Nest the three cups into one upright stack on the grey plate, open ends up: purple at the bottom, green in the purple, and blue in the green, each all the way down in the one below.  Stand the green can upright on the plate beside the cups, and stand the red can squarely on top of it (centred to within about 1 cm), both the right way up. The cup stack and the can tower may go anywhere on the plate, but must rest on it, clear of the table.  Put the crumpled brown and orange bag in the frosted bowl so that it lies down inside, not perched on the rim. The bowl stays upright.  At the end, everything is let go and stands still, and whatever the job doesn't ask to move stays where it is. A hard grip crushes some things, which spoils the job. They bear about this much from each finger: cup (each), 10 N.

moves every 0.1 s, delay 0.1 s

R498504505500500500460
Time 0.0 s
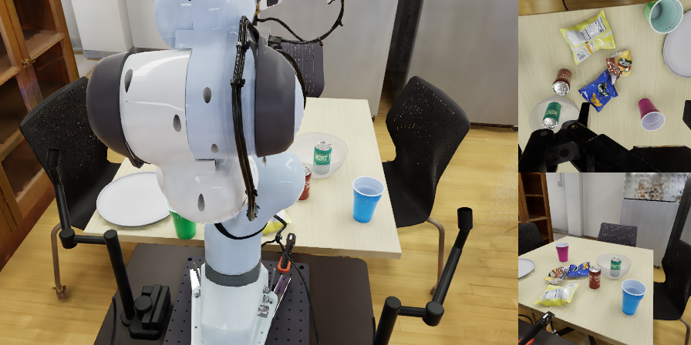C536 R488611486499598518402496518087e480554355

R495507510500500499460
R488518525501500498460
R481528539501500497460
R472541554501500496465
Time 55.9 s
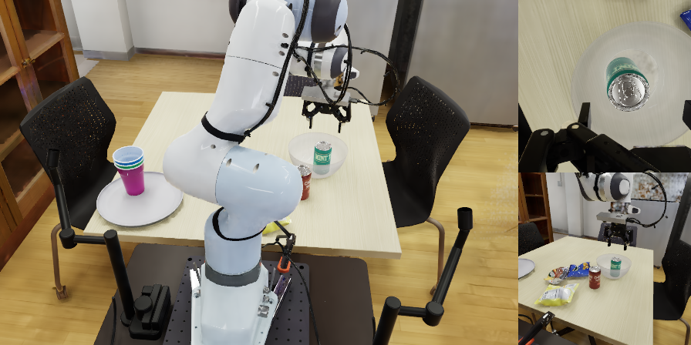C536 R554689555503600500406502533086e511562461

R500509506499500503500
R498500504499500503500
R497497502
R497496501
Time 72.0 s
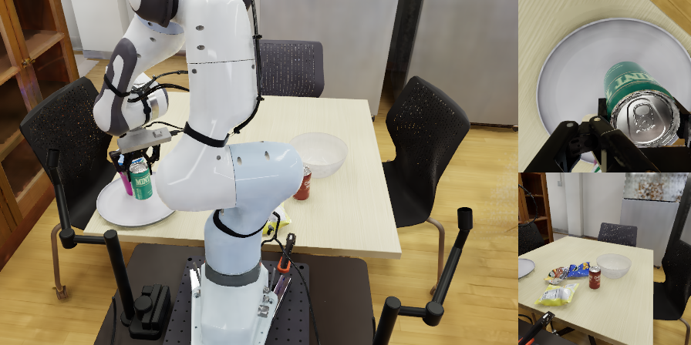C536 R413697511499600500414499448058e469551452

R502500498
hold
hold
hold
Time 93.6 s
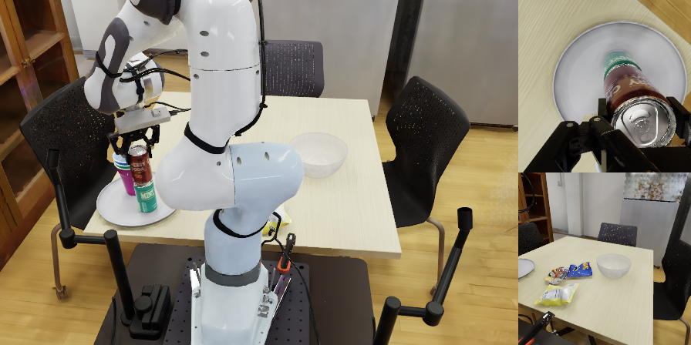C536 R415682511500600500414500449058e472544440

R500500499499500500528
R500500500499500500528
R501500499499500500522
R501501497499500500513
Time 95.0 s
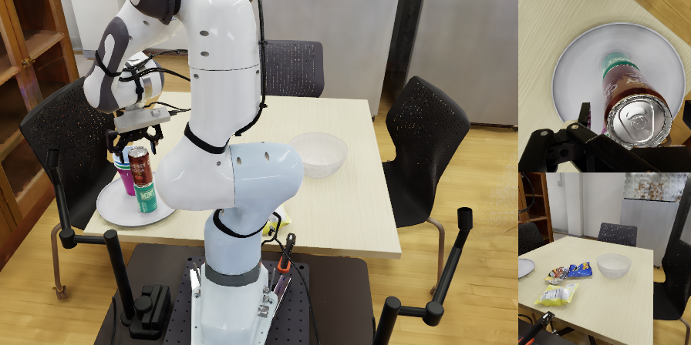C536 R415681510500600499414499450087e472543438

R516447501501493500500
R524446509502490499500
R546460515502483499500
R564476518502477500500
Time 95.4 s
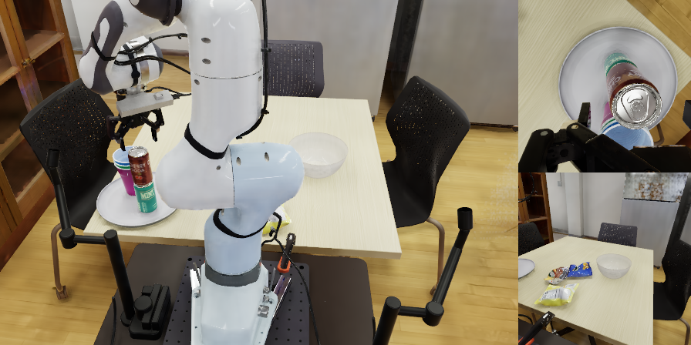C536 R420668512500600499418500442087e475540431

R579496519501471500500
R587511517501467500500
R586523515501464500500
R582530515502462501500
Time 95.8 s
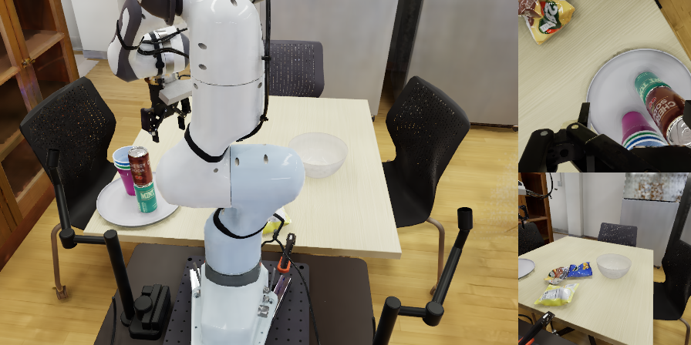C536 R444669518501600497439499420087e479539428

R576538516502461501500
R573545518502461501500
R568554519502463501500
R564561520503465500500
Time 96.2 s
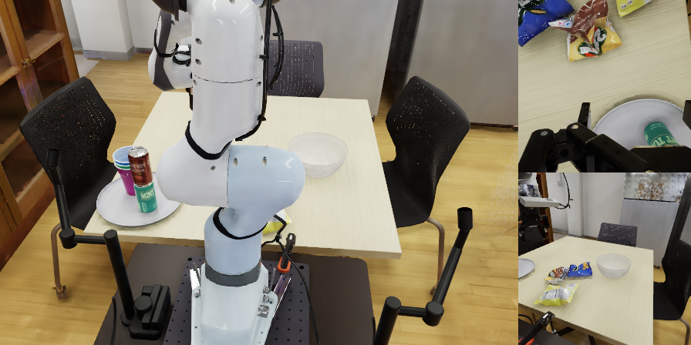C536 R468680521500600497472497404087e484541435

R551563518503471500500
R538562515502476500500
R521549513502484500500
R510537513502489500500
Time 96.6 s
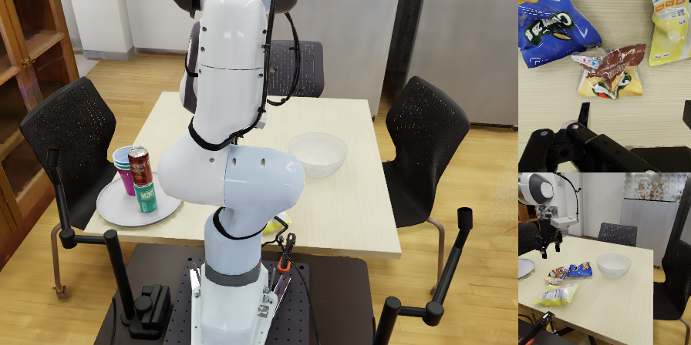C536 R482698522501600497496497400087e489546447

R503521514503493500500
R501509513503495500500
R501502512504496500500
R502499510504497500500
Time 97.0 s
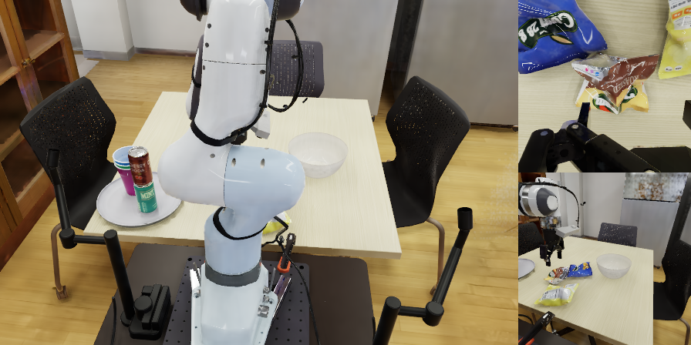C536 R482703524500600497499497400087e490550453

R502499509504497499500
R502499508503498499500
R502500506502498499500
R502500504
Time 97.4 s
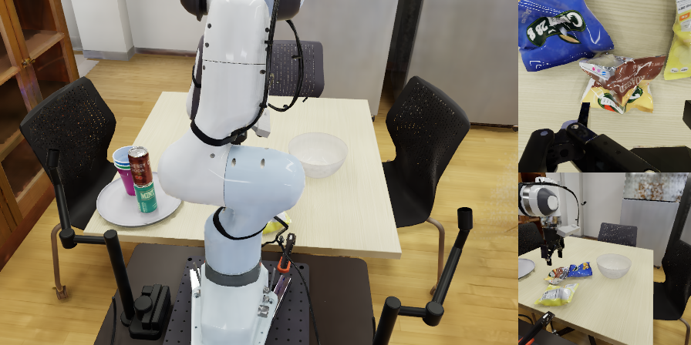C536 R483703525501600499501499400087e490550453

R501501503
hold
hold
hold
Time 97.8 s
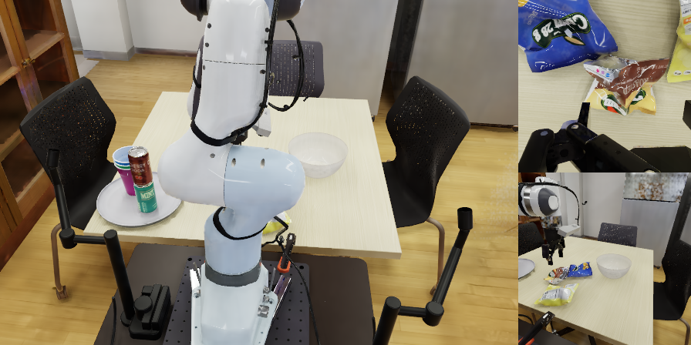C536 R483703526501600499502499400087e491550453

hold
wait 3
R497503502
R496506504
R494517506
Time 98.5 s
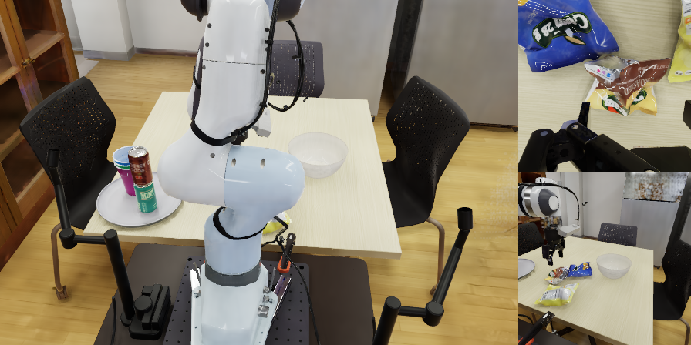C536 R483704526501600499502499400087e490551455

R494526506
R495536505
R496542503
R498541502
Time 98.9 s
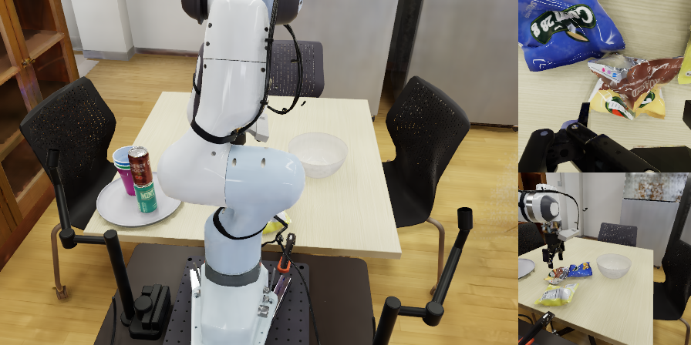C536 R481711527501600500503499400087e490555460

R499538502
R499531502
R499525501
R499517498
